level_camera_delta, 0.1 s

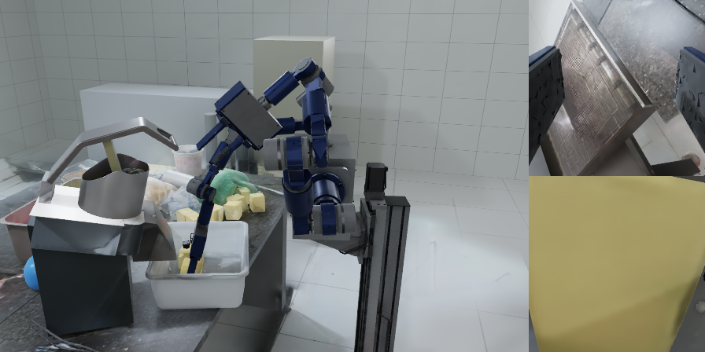R -272 916 1521, -27 96 0, -6 -1 100, 85. L -133 334 1087, -75 66 -8, 60 73 34, 52. Base. Head -24 42. Camera 985, 0 34 94, 100 0 0

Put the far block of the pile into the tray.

R515464498500500500501 L500500500500500500501 B500500500 E501500
